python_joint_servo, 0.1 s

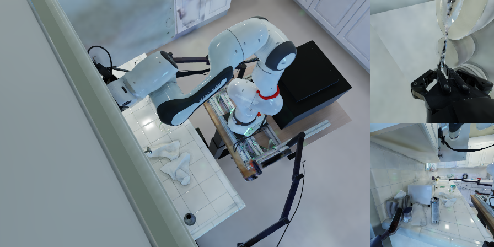R joints 36 -15 -36 -113 1 173 -78, 692 -45 662, 95 4 -32, -31 36 -88, 18. Camera 523 327 1351, -17 -33 -93, -89 46 0
arm.servo_j([0.627, -0.265, -0.635, -1.980, 0.017, 3.026, -1.364])
arm.gripper.move(0.018)

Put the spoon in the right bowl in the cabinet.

arm.servo_j([0.726, -0.194, -0.756, -1.942, 0.223, 3.098, -1.335])
arm.gripper.move(0.000)
